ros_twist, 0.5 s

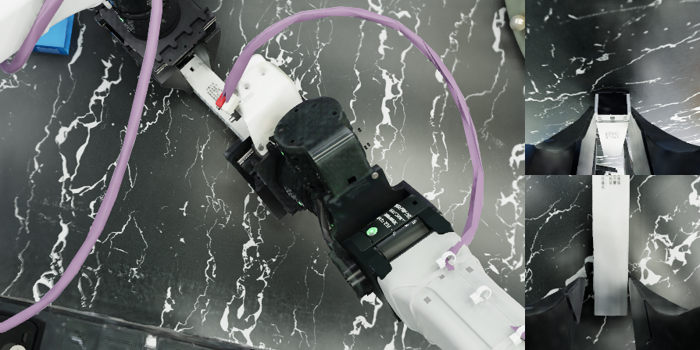R 265 5 22, 37 57 -73, 84 -54 0, 44. L 338 114 21, -6 -10 -99, 84 -54 0, 28. Camera 143 -9 767, 13 3 -99, 22 -98 0

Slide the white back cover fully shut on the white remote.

right_twist: {linear: {x: -0.020, y: -0.033, z: 0.006}, angular: {x: -0.02, y: 0.00, z: 0.00}}
right_gripper: {position: 0.044}
left_twist: {linear: {x: 0.000, y: 0.000, z: -0.001}, angular: {x: 0.00, y: 0.00, z: 0.00}}
left_gripper: {position: 0.025}
